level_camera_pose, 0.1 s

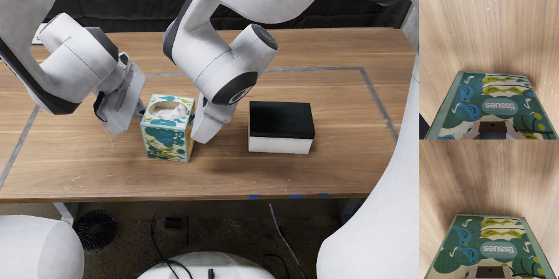R -46 591 577, -51 86 6, -12 0 -99, 0. L -180 588 595, 51 86 -6, 11 1 99, 0. Camera 695, -1 76 66, 100 2 0
R488648394449586506488500401000 L455647399551586494511501599000

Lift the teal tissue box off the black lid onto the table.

R492648394448585505489500401000 L450647399552585493511501599000
